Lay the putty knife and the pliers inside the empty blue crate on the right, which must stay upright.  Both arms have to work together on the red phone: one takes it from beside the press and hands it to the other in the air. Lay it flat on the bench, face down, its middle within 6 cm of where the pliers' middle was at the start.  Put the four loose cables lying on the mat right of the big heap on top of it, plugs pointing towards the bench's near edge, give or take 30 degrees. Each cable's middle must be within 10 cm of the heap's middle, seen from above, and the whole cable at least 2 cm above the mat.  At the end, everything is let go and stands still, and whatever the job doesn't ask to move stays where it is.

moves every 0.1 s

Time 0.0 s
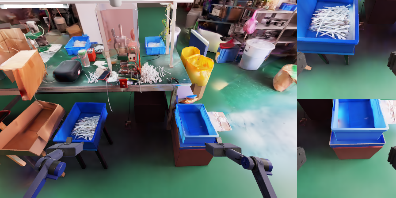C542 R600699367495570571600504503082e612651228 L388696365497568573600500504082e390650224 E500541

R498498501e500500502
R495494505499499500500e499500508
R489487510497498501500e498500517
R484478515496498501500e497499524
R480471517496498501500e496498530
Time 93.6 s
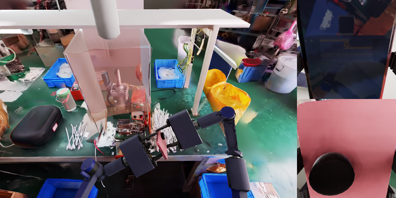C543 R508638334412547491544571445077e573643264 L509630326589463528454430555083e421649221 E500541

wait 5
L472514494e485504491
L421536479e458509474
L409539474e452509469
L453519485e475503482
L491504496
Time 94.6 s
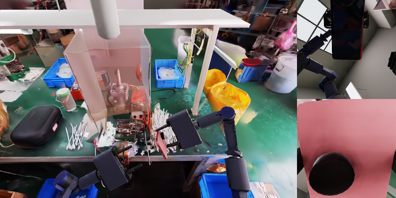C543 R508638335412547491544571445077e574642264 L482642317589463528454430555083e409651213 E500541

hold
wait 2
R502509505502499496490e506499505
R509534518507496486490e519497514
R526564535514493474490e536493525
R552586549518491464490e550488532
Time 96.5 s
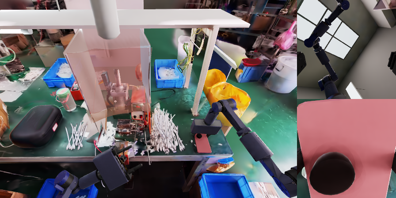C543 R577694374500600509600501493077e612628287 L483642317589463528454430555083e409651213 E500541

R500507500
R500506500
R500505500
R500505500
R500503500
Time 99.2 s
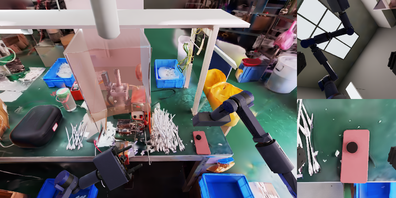C543 R570661370499592539600501500082e621630280 L483642317589463528454430555083e409651213 E500541

R499492496e503501497
hold
hold
hold
hold
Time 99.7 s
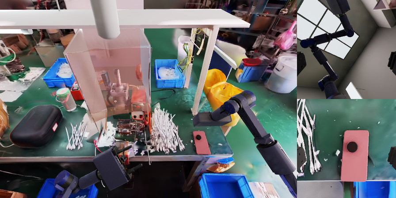C543 R570659369499591541600501501082e622630280 L483642317589463528454430555083e409651213 E500541

hold
hold
hold
hold
hold
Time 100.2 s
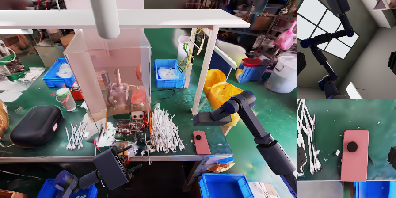C543 R570659369499591541600501501082e622630280 L483642317589463528454430555083e409651213 E500541

hold
hold
hold
hold
hold
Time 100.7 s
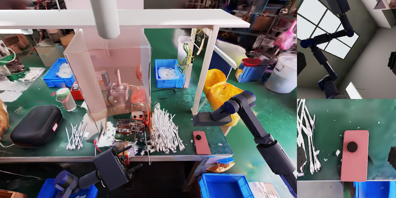C543 R570659369499591541600501501082e622630280 L483642317589463528454430555083e409651213 E500541

done
